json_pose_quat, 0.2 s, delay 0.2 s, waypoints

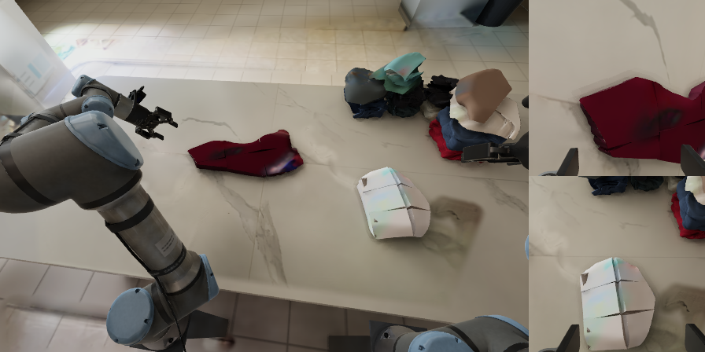R 380 -406 435, 50 0 -87, 1 -100 1, 87. L 626 493 167, 20 -54 -82, 26 -77 58, 88. Camera 7 4 875, 54 11 -84, 13 -99 -4
{"right": {"position": [0.380, -0.406, 0.435], "rotation": [0.003, 0.966, 0.006, 0.259], "gripper": 0.087}, "left": {"position": [0.626, 0.493, 0.167], "rotation": [0.297, 0.940, 0.158, 0.057], "gripper": 0.088}}

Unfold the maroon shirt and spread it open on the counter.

{"left": {"position": [0.626, 0.494, 0.197], "rotation": [0.275, 0.947, 0.161, 0.047]}}
